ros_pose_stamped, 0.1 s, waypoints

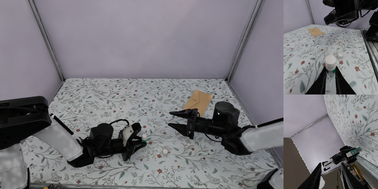R 243 -112 166, 36 93 -12, -47 7 -88, 45. L 198 6 73, 36 -88 -31, -93 -37 0, 18. Camera -175 -7 646, 76 2 -65, 2 -100 -2
right_pose: {position: {x: 0.2430, y: -0.1115, z: 0.1660}, orientation: {x: -0.680, y: 0.311, z: 0.038, w: 0.663}}
right_gripper: {position: 0.0447}
left_pose: {position: {x: 0.1985, y: 0.0063, z: 0.0733}, orientation: {x: 0.671, y: -0.452, z: 0.487, w: 0.329}}
left_gripper: {position: 0.0180}

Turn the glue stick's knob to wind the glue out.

right_pose: {position: {x: 0.2480, y: -0.1141, z: 0.1656}, orientation: {x: -0.679, y: 0.318, z: 0.028, w: 0.662}}
right_gripper: {position: 0.0453}
left_pose: {position: {x: 0.1963, y: 0.0051, z: 0.0751}, orientation: {x: 0.666, y: -0.452, z: 0.489, w: 0.336}}
left_gripper: {position: 0.0000}
